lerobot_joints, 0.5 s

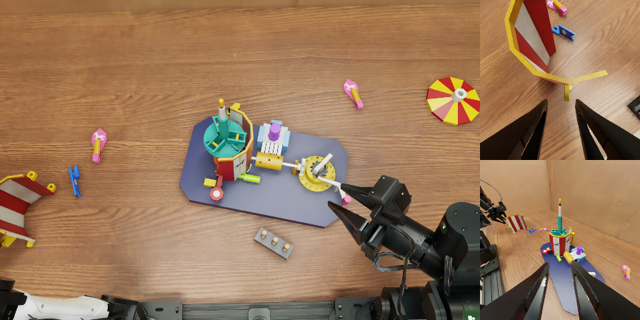R joints 1 22 30 -34 -46 -18, 183 -127 254, 62 72 -30, 76 -65 -1, 33. L joints 76 106 77 -71 29 118, 148 518 105, 43 -27 -86, -62 -79 -6, 40. Camera 30 36 886, 33 -1 -94, -2 -100 0
{"right_j1.pos": 0.6, "right_j2.pos": 21.7, "right_j3.pos": 30.3, "right_j4.pos": -33.8, "right_j5.pos": -46.0, "right_j6.pos": -18.1, "right_grip.pos": 36, "left_j1.pos": 75.7, "left_j2.pos": 105.9, "left_j3.pos": 76.9, "left_j4.pos": -71.0, "left_j5.pos": 28.6, "left_j6.pos": 117.6, "left_grip.pos": 44}

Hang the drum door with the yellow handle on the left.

{"right_j1.pos": 0.6, "right_j2.pos": 21.7, "right_j3.pos": 30.3, "right_j4.pos": -33.8, "right_j5.pos": -46.0, "right_j6.pos": -18.1, "right_grip.pos": 37, "left_j1.pos": 75.5, "left_j2.pos": 107.8, "left_j3.pos": 76.3, "left_j4.pos": -70.9, "left_j5.pos": 27.4, "left_j6.pos": 117.7, "left_grip.pos": 45}
